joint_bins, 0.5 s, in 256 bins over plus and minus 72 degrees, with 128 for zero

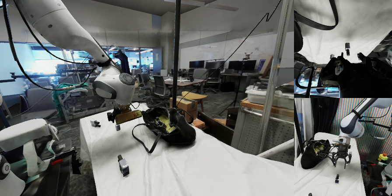R joints -23 13 26 -137 49 139 -130, 476 133 105, -2 58 -81, -100 -1 2, 65. Camera 319 -472 435, 51 81 -30, 84 -54 -4

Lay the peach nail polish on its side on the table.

128 128 128 128 128 128 128 193
